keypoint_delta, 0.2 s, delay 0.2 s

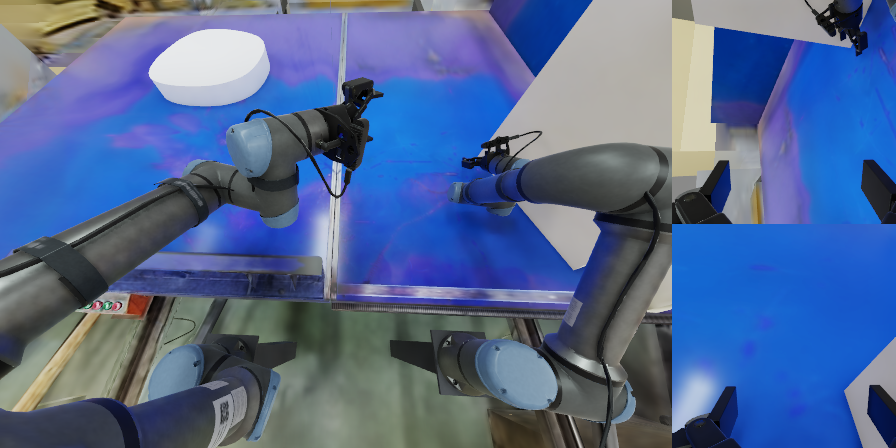R 592 705 704, 2 57 82, 96 -25 15, 87. L 79 311 437, 71 29 64, -13 95 -29, 87. Camera 749, -2 88 47, 100 3 0

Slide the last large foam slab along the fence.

R504514467494487510510514488 L500500500499504499501496501
